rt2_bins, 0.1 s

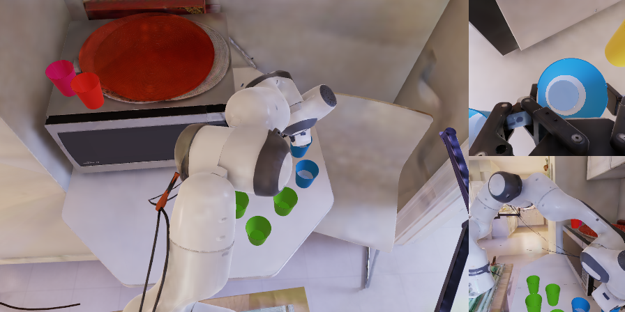R 626 -265 72, 26 43 -87, 87 -50 1, 77. Camera -96 -73 1093, 54 -7 -84, -13 -99 0

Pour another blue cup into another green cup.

0 123 130 146 125 130 129 146
